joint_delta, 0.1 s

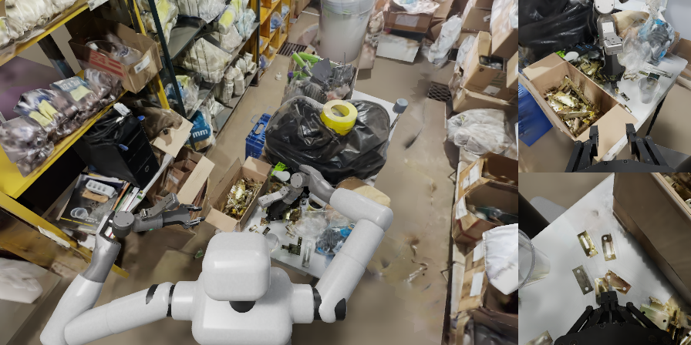R joints 103 36 -125 -83 50 -7 63, 382 -77 38, -29 49 -82, 86 51 0, 1. L joints 57 69 -71 -132 -71 34 -52, 303 176 245, 36 -84 -40, -92 -39 0, 35. Camera -138 -31 1199, 55 0 -84, 2 -100 2

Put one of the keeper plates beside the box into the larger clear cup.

R522508503482503517508499 L500500500500500500500501
